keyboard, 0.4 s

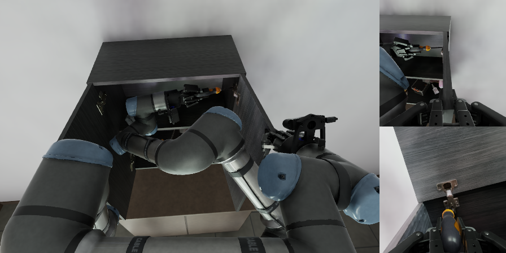R 52 564 635, 98 -5 18, 1 97 25, 31. L 228 486 368, -13 53 84, 99 0 16, 17. Camera 1156, -2 78 63, 100 3 0

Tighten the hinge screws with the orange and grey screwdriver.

R> d2 w4 k37 e5 l6 x18 L> x12
